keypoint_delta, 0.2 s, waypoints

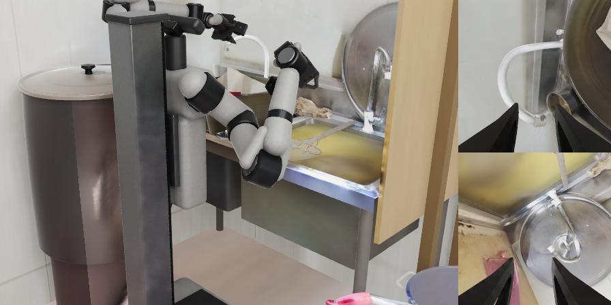R 239 396 1614, 52 63 58, -38 -44 81, 35. L 23 365 2191, 53 58 62, -38 82 -43, 33. Camera 954, 0 36 93, 100 0 0

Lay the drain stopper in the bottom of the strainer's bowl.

L500491496497504499500497503
